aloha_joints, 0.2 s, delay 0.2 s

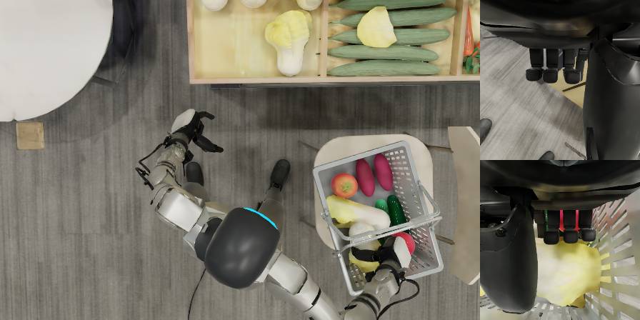R joints 19 -78 13 18 14 0 16, 127 -367 306, 3 64 -76, 74 -53 -42, 66, tips -60 64 185, -65 146 190, -53 90 120, -71 98 115, -89 105 108. L joints -5 22 -19 63 -4 -17 5, 154 192 154, 36 -70 -61, -59 -68 43, 107, tips -27 -42 191, -29 -165 198, -30 -90 129, -51 -94 125, -70 -101 123. Camera 232 105 1731, -7 -2 -100, 54 -84 -2
[-0.089, 0.380, -0.328, 1.099, -0.074, -0.302, 0.095, 1.00, -0.027, -0.042, 0.191, -0.029, -0.165, 0.198, -0.030, -0.090, 0.129, -0.051, -0.094, 0.125, -0.070, -0.101, 0.123, 0.333, -1.357, 0.228, 0.310, 0.243, 0.006, 0.271, 0.63, -0.060, 0.064, 0.185, -0.065, 0.146, 0.190, -0.053, 0.090, 0.120, -0.071, 0.098, 0.115, -0.089, 0.105, 0.108]

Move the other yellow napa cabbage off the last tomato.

[-0.089, 0.380, -0.328, 1.099, -0.074, -0.302, 0.095, 1.00, -0.027, -0.042, 0.191, -0.029, -0.165, 0.198, -0.030, -0.090, 0.129, -0.051, -0.094, 0.125, -0.070, -0.101, 0.123, 0.310, -1.339, 0.250, 0.356, 0.211, -0.030, 0.286, 0.18, -0.060, 0.064, 0.185, -0.065, 0.146, 0.190, -0.053, 0.090, 0.120, -0.071, 0.098, 0.115, -0.089, 0.105, 0.108]
